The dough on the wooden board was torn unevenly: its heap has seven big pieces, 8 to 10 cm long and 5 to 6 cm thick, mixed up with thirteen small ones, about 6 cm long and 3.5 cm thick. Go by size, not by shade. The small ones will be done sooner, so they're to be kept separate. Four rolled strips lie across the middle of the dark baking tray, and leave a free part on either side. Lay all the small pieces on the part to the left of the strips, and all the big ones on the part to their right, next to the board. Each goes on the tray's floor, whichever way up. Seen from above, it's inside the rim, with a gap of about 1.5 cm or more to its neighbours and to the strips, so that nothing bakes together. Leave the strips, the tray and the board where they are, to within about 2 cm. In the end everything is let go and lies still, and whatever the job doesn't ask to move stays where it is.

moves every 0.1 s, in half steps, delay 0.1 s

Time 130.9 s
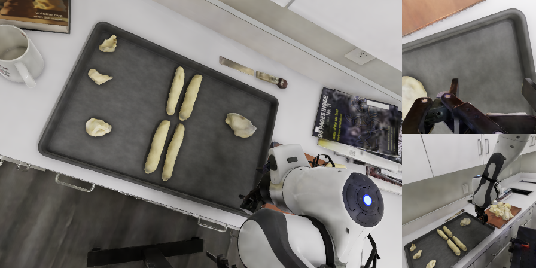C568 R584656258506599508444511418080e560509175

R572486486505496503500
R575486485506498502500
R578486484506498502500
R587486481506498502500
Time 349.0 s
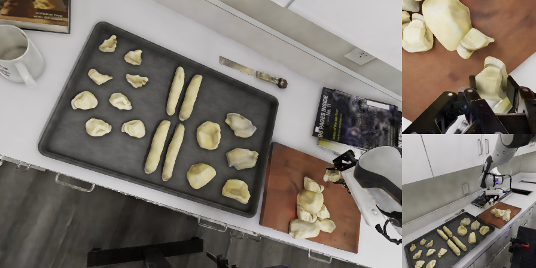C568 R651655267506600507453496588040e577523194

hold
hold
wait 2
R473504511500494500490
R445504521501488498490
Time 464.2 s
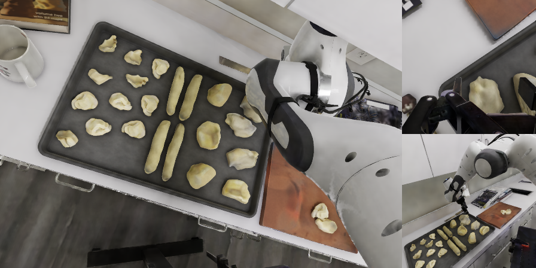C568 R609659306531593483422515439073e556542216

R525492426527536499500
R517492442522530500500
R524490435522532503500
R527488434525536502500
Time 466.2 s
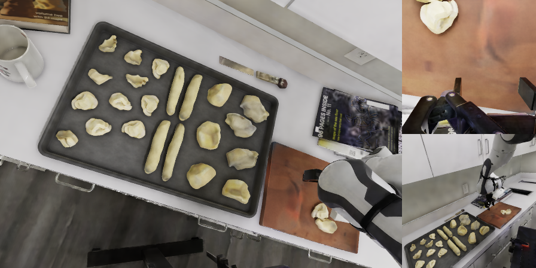C568 R638657260513599501404513524073e569519192

R543488461499536512500
R544488455498540513500
R535488468497534512500
R539486466499534512500
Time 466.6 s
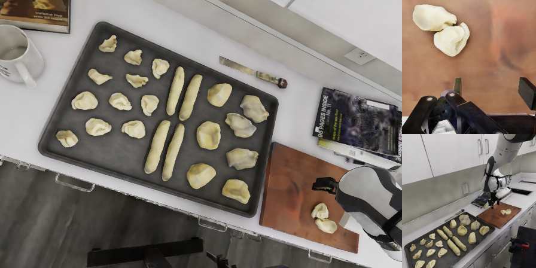C568 R645657252509600499409508540073e572519190

R539486471499532512500
R539486473499532512500
R534486482499526509500
R531486489500522507500
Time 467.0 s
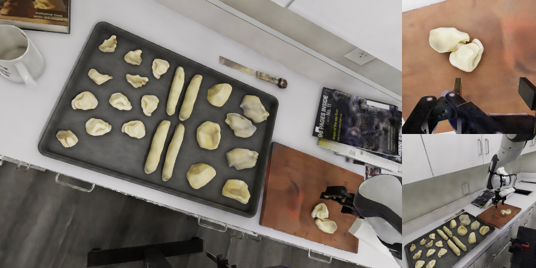C568 R649657245504600499415504553073e574518189

R527486496498520506500
R523486498498518506500
R522486500498516506500
R522486503499514504500
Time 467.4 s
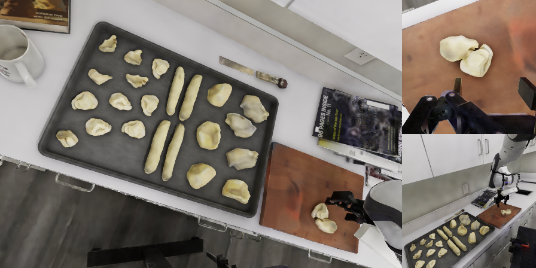C568 R652657241502600499420502559073e575518188

R522486503499514504500
R522486503499512504500
R522488503501512506500
R517488507499510504500
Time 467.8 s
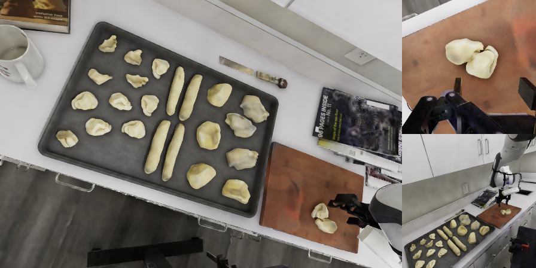C568 R654657239502600500423501564073e576518187

R514488512499506504500
R512488515498504503500
R509488518
R509488518
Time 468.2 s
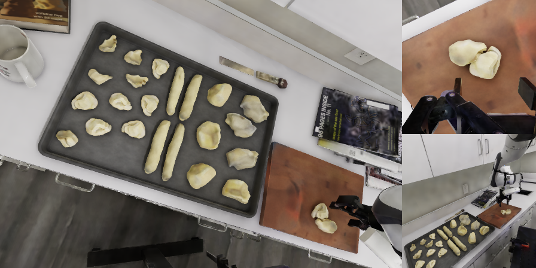C568 R654657238501600500423501564073e576518187

R509488518
R509490516
R511494509
R508500503
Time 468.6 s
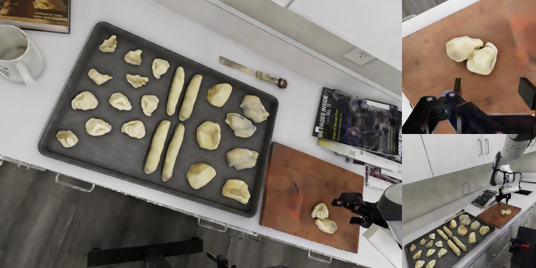C568 R655654241500600501425499566073e576518187

R506506499
R504508498
R501508498
R502506501
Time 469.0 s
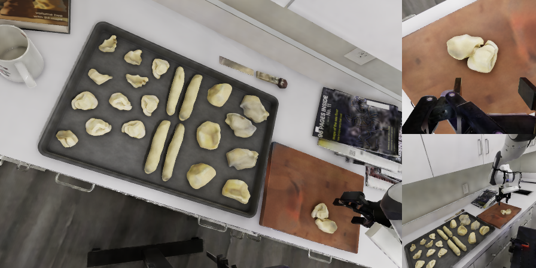C568 R655655240500600500425500566073e577518187

hold
hold
hold
hold
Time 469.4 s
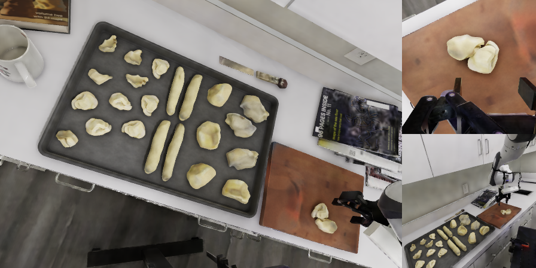C568 R655655241500600499424500565073e577519188

hold
R499522497502494501500
R496546495502488501500
R498566496502488501500
R501580498503490499500
R502578501504494498500
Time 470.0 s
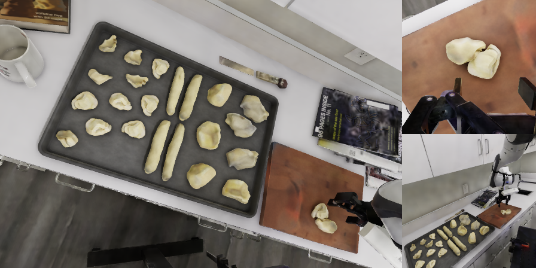C568 R654662240499600498423500563073e579521191

R503572502504494498500
R505558503504496498500
R507546507504496498500
R508532506504496498500
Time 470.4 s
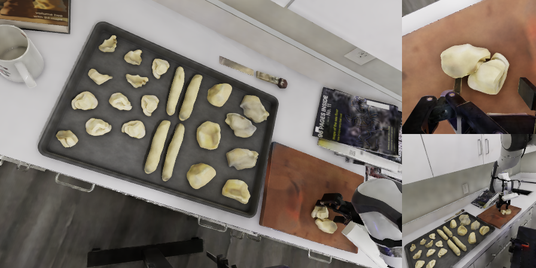C568 R654671239499600498422501563073e582526195

R508524506506496499500
R508516506506496499500
R508508506506496499500
R507504504506496499500
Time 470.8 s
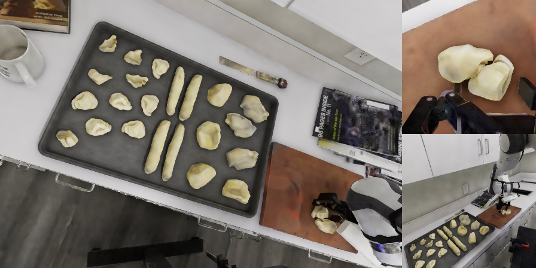C568 R654674239499600497422501563073e583528197

R506502506506496499500
R504502505506496499500
R504502505504496498500
R503502502504496498460
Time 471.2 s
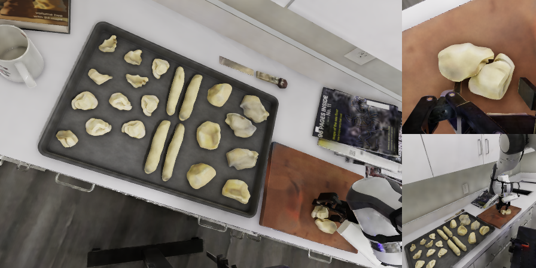C568 R655674240499600499422500563073e583528197

R502502501501496498460
R500502500501498498460
R498500499500500500460
R498500499500500500460
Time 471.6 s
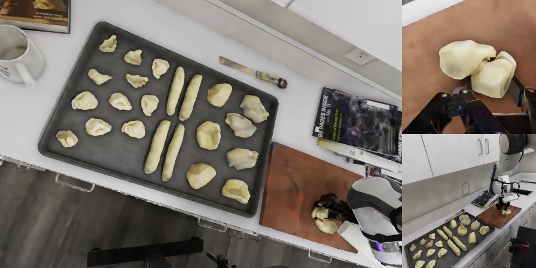C568 R655675240499600500421500561045e583528197

R498500499500500500460
R498500499500500500460
R498500499500500500460
hold
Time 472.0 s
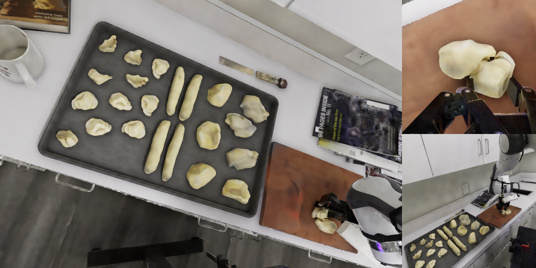C568 R655675240499600500421500561045e583528197

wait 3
R498490499
R498480499
R498458499
R497438498
R497414498
R491398492
R484418487
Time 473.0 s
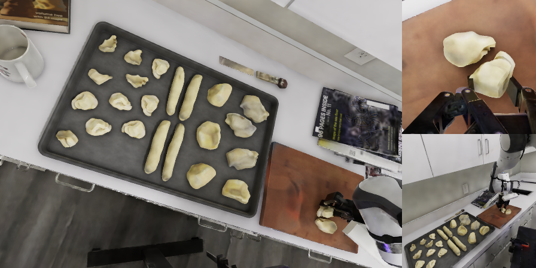C568 R657667242501600501420500560045e582525195

R481442485497504505490
R479468484495504504490
R482482483495504504490
R484488484493506503490
